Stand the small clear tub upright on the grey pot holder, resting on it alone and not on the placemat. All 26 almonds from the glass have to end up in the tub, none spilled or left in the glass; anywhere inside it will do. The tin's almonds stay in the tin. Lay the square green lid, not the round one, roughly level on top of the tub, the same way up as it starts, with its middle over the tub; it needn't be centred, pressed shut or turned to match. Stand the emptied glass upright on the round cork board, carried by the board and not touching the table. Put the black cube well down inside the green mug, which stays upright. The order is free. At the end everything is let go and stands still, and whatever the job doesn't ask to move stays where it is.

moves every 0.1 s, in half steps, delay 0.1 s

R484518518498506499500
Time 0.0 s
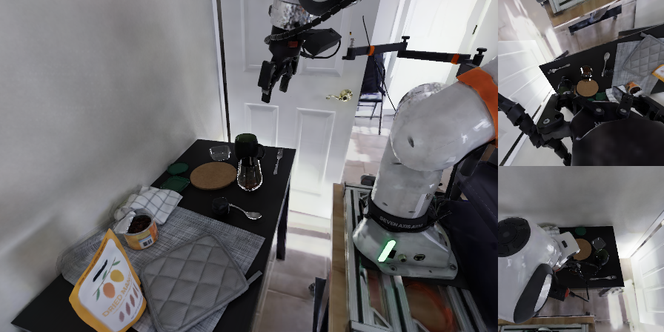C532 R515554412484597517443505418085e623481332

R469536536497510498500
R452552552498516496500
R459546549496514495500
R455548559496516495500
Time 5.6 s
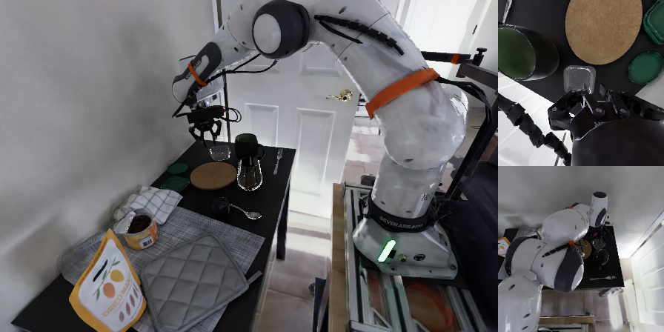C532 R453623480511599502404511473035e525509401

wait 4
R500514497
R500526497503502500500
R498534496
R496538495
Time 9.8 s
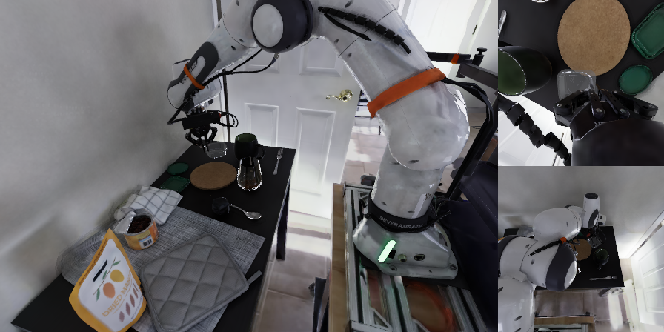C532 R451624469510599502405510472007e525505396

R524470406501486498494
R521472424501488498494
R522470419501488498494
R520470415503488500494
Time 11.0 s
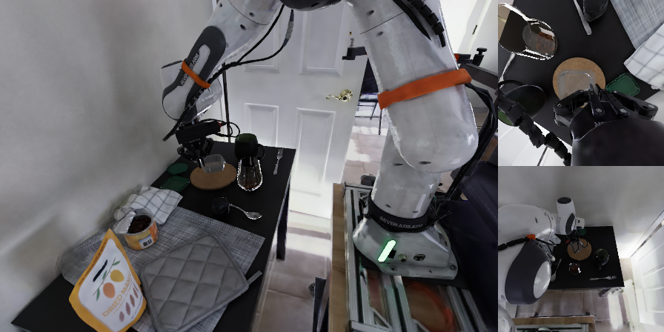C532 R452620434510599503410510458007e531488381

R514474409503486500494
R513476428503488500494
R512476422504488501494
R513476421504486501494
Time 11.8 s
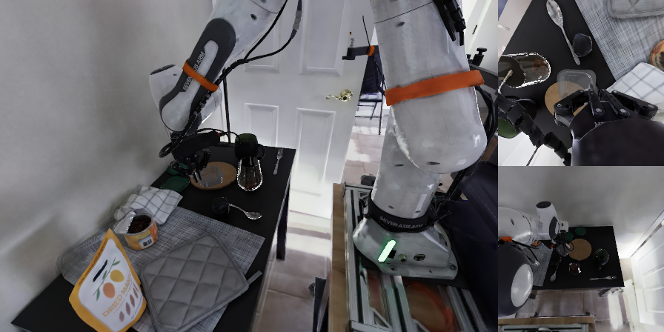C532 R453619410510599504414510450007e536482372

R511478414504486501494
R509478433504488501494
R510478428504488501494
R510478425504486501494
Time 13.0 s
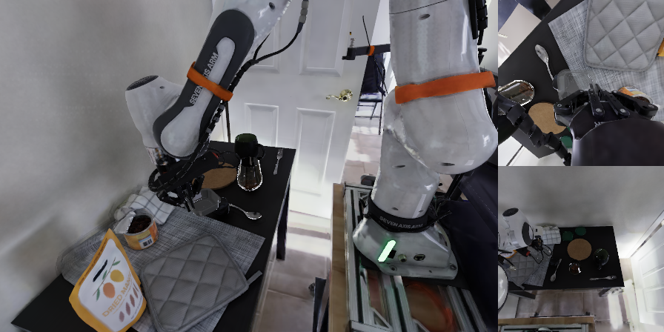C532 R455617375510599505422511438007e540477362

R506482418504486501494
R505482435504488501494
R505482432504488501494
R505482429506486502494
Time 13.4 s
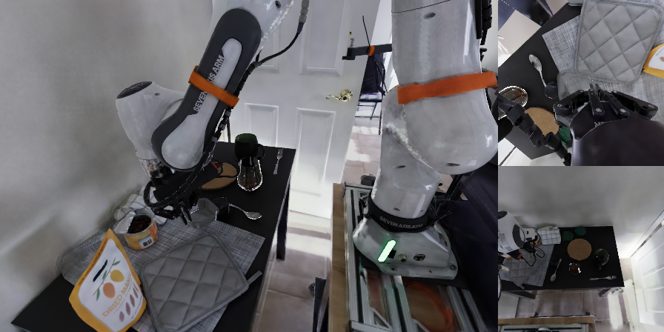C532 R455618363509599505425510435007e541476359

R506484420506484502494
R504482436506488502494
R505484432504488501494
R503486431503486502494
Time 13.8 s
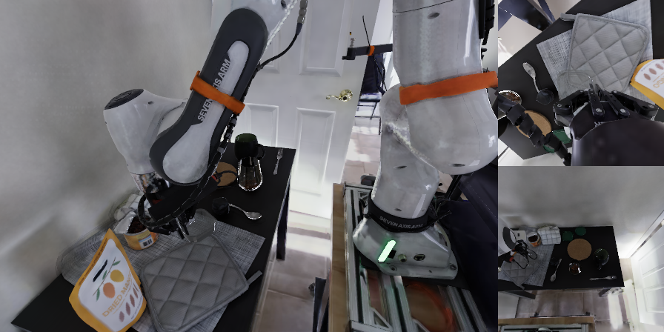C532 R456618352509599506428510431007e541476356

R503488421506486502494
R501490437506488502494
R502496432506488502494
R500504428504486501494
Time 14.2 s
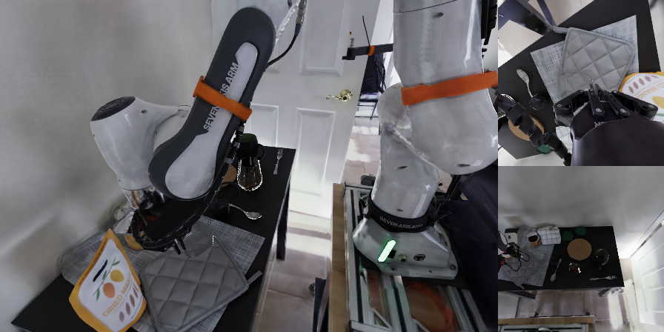C532 R456618340508599506432510428007e541476353

R499510427504486501494
R496512438504488501494
R490524456503490502494
R483532475503492502494
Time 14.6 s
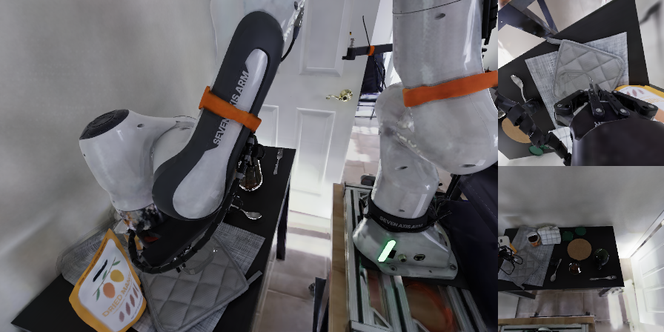C532 R458619330508599507435511425007e540477351

R482536487503494502494
R481536491503494502494
R480530493503494502494
R480524493503494502494
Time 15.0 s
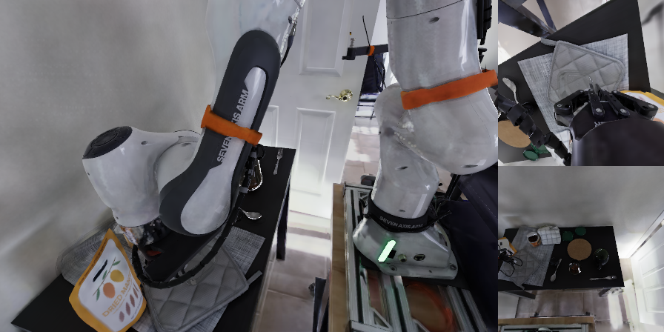C532 R459625328508599507436511424007e536479350

R480518493503496502494
R480514493
R480514493503496502494
R482514494503494502494
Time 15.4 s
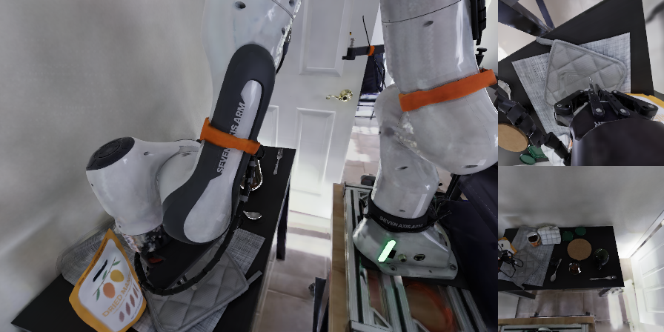C532 R459628327508599507436510424007e534481350

R481508496503494502494
R481504499504496501494
R481502499503496502494
R481500499503496502494
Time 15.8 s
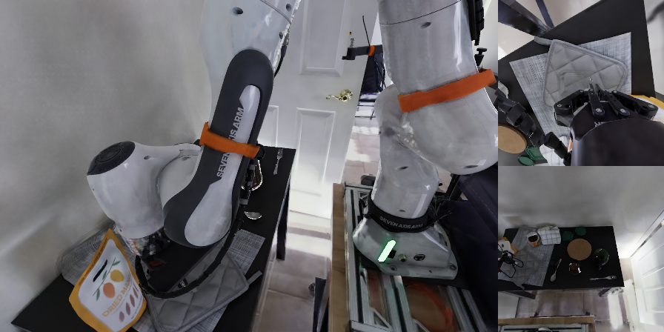C532 R459630327508599507437510423007e533482350

R482500497503496502494
R482500497503496502494
R484502498
R488502499
R493502500
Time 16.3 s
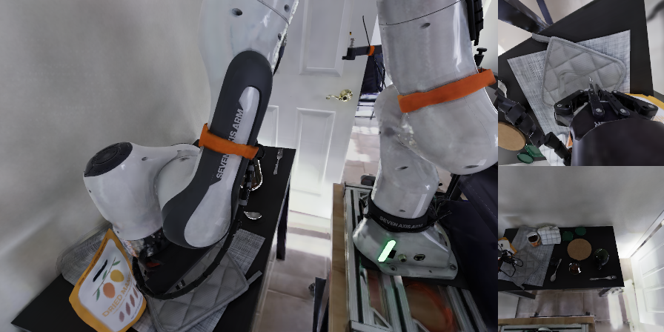C532 R457630327507599508437511423007e532482349

hold
hold
hold
hold
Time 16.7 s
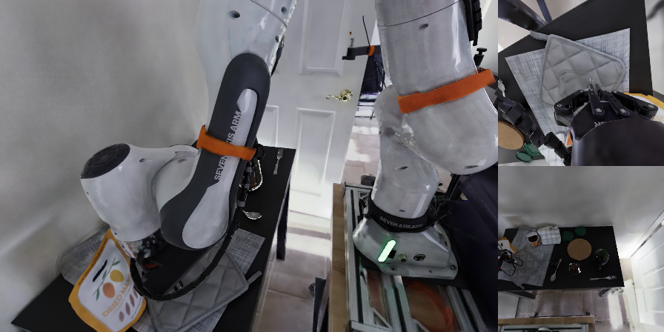C532 R456630326507599508438510422007e532482349

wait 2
R504498501
R504498501
R504498501
R504498501
R504498501
R504500501
R504500501
R504500501
R504500501
R504500501
R504500501501500498520
R504500501501500498520
R503500500501500498519
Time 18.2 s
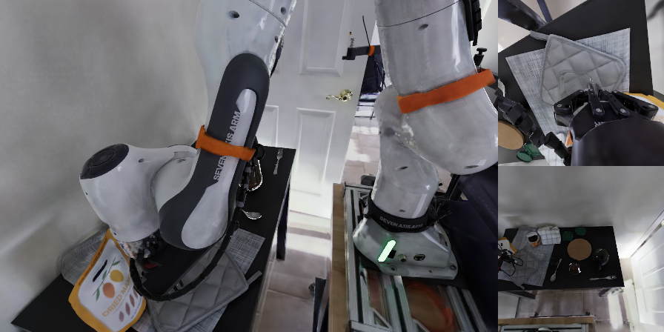C532 R456630327507599509438511423012e532483349

R498498499499500502510
R497496498
R497496498
R497496498
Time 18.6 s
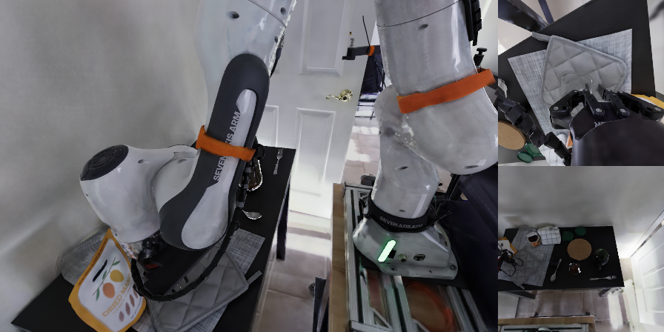C532 R457630327508599509438512423027e532483349

R497496498
R497496498
R496496499
R496496499
R497498500
R503466520499502502500
R509434539499506502500
R517426565499510502500
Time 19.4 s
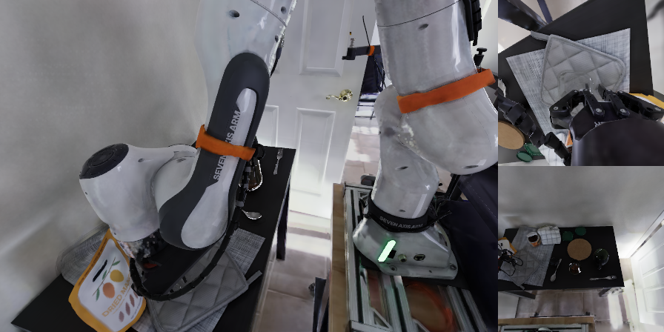C532 R455629327507599508437511423027e533482350

R533430584497512500500
R544444589497510498500
R551462594497508498540
R549472595495508496540
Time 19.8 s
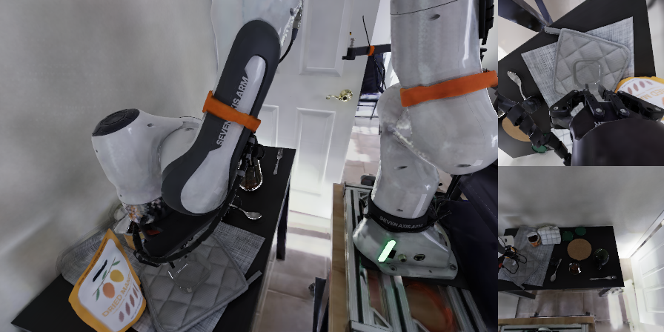C532 R456620338504600507431508428028e540477353

R546478593494508498540
R542484592494510501538
R539486593494510501529
R537490589493510502520
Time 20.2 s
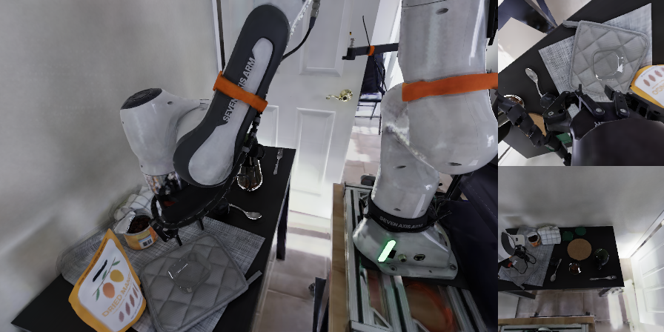C532 R461617353505600506427508432060e546473357

R536494590493508502511
R533496591494508505500
R533498591494508505500
R533500591494510505500
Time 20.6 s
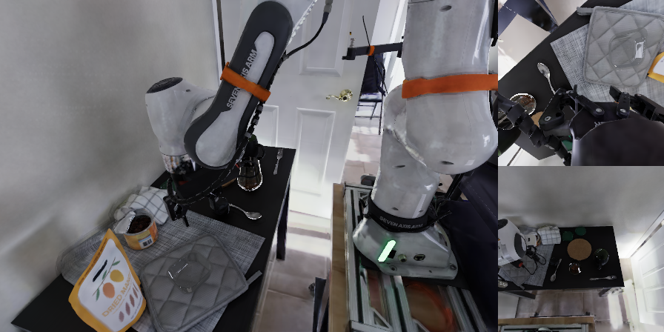C532 R465616367504600504422506437076e550472360

R532500588493510502500
R530500581495508504500
R521500560495504504500
R517504547495504504500
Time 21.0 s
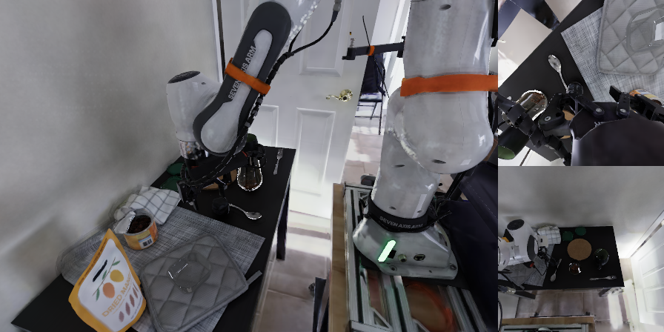C532 R469617381503600503418504443076e551471363

R516508539495502504500
R514510535496502502500
R514512532
R512512528496500502500
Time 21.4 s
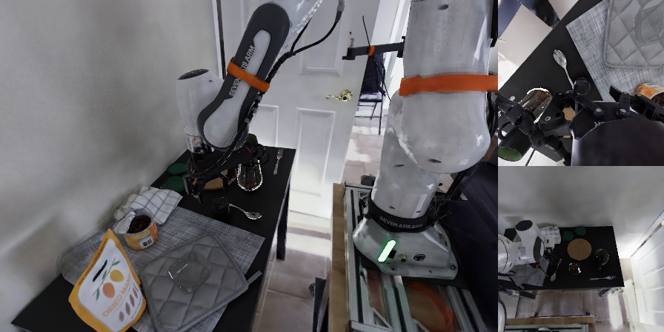C532 R471618387502600502416503445076e552471364

R510512524
R508514523496500502500
R506514522
R505516521496500502500
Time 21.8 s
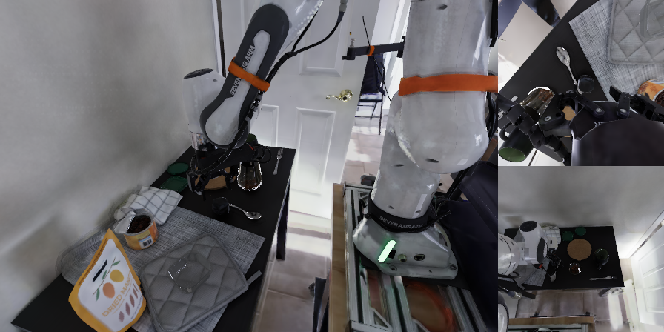C532 R472618390501600501415502447076e552471365

R504516518
R502516514
R503514510
R501512506
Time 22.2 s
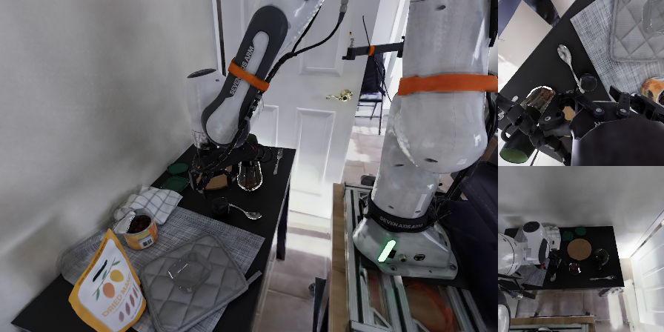C532 R472619392501600501415501448076e552472366

R501512506
R501512506
R501512506
R501510506
R500508503
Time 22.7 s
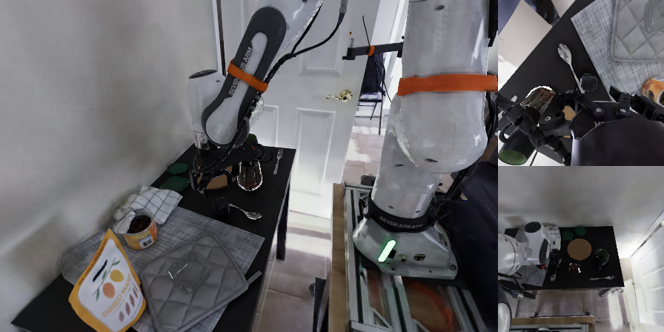C532 R473619393500600500415500447076e551472366

hold
hold
R496498499
R496496499
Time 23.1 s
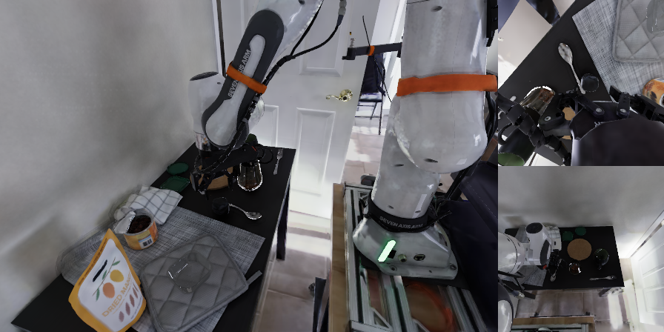C532 R473621393500600500416500446076e551472366

R496496499
R497496498
hold
hold
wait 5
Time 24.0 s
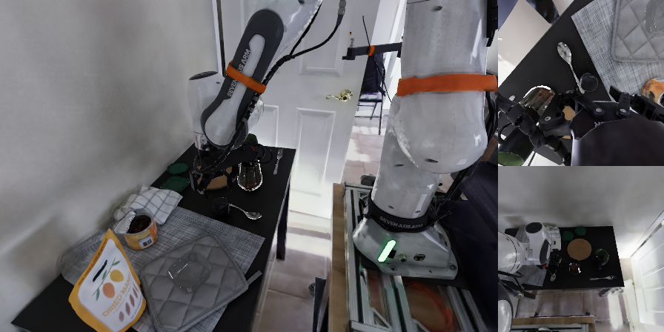C532 R472620393500600500416500446076e550472366

R503518502
R505532504
R505542504
R502548504
R501546506
R499540504
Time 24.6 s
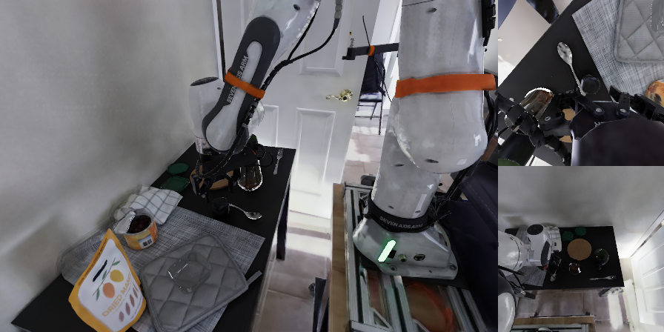C532 R473624393501600500416501446076e548474367

R498534506
R496528505
R495526506
R495526506
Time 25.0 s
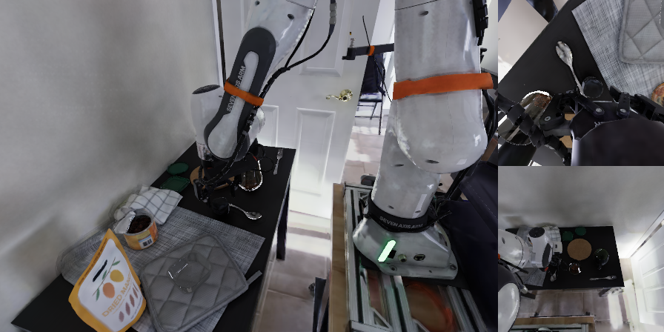C532 R474628393501600499415501447076e545475368

R495522506
R494516505
R494512505
R495508504
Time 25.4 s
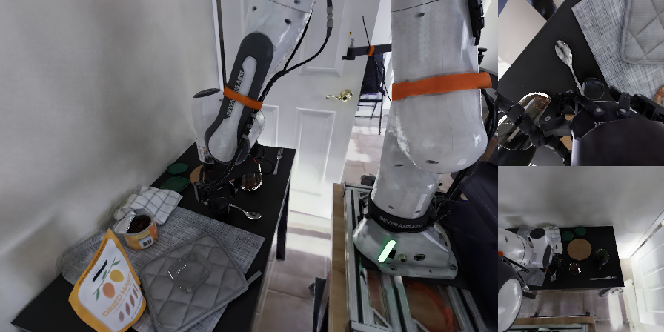C532 R474630393501600500415501447076e543476369

R495508504502500501460
R496508505502500501460
R498508503500500500460
R498506503500500500460
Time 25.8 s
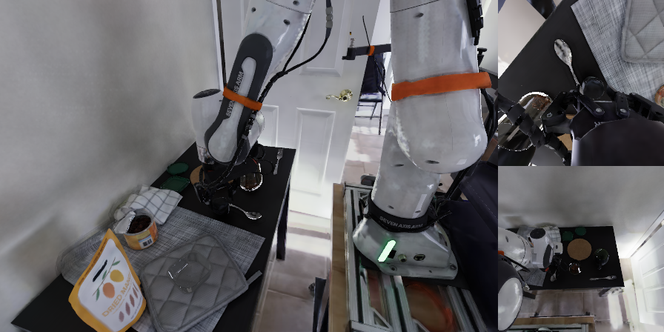C532 R474631393501600500415501447059e543476369

R499504502500500500460
R499502502500500500460
R500502500500500500460
R500502500500500500460
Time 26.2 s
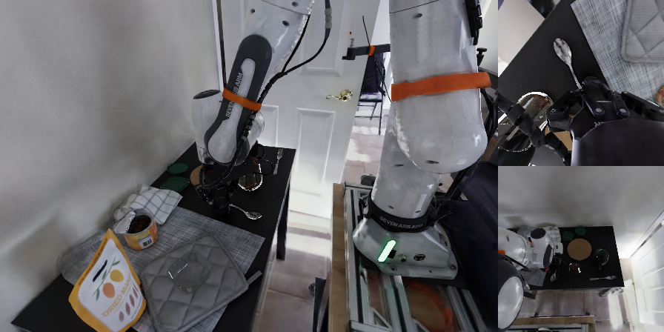C532 R473631394501600500415501447041e542477369

R500502500500500500460
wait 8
R500470503
R499436504
R508398530500506500490
R520364557498514499490
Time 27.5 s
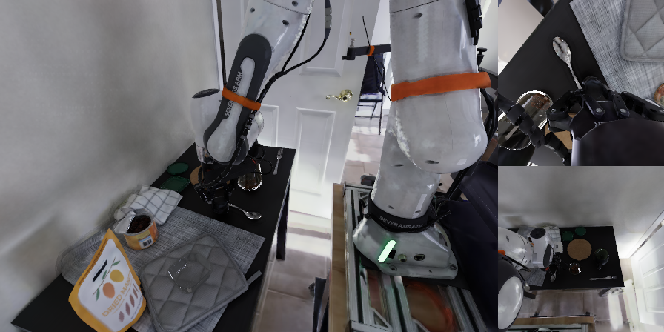C532 R472630394500600500415500447041e544476369

R535348585498518499490
R536376566498514499490
R542384568498514499490
R545398575497514498490
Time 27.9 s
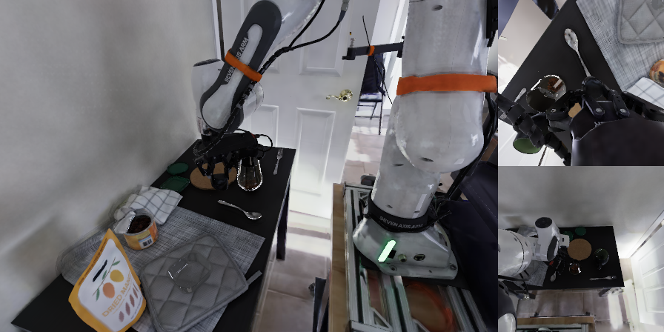C532 R473614406499600501411500454041e554471368

R548400594498516496490
R547412601497516498490
R544424596497514498490
R542438585497514498490
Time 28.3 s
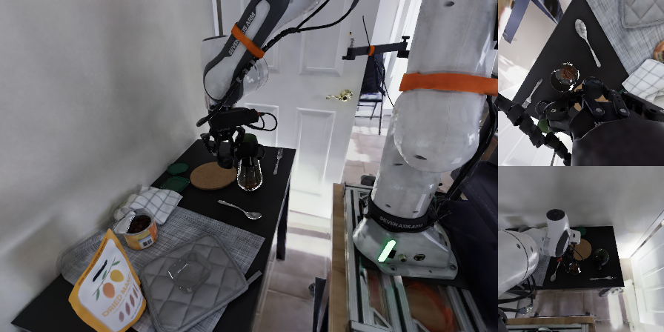C532 R478603421499600501408500462041e560469368

R531452552495508496490
R530460551495508496490
R528466557495508496490
R530468571495510496490
